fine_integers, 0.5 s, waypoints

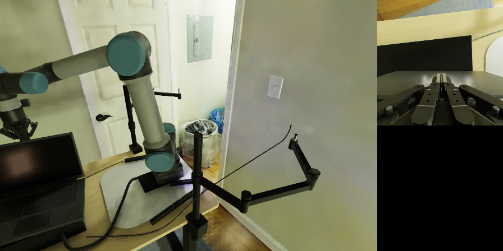R -112 -555 226, 0 1 -100, 3 100 1, 1. Camera 785 -245 687, -78 38 -49, 43 90 0
-11220,-55485,22623,495,31375,110,118

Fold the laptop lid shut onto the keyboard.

-2636,-55733,22434,458,31363,115,0
